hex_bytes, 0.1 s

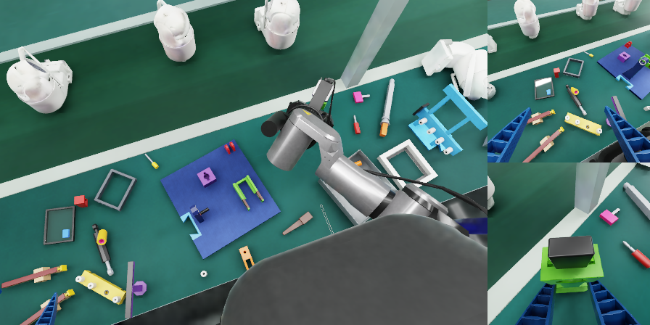R 199 831 441, 34 71 62, 88 -1 -47, 38. L -393 641 -32, 7 59 81, 100 -2 -7, 101. Camera 878, 0 94 33, 100 0 0

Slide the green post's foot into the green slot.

800800800800800800ACE800800800800800800000
